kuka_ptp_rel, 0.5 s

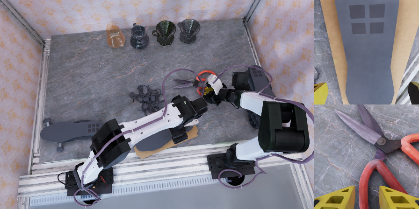R joints -10 93 35 -4 -39 -45, 321 -254 34, 46 56 -69, 72 -69 -8, 23. L joints -64 126 106 -74 -1 6, 159 -70 72, -2 8 -100, -96 -28 -1, 83. Camera -4 3 878, 33 -2 -94, -11 -99 -2

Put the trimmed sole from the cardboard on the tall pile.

R: PTP_REL {A1 -0.02, A2 0.23, A3 0.16, A4 -0.30, A5 -0.17, A6 -0.51}
R: GRIP(24.0)
L: PTP_REL {A1 0.03, A2 0.11, A3 0.16, A4 -0.02, A5 0.00, A6 0.03}
L: GRIP(84.3)
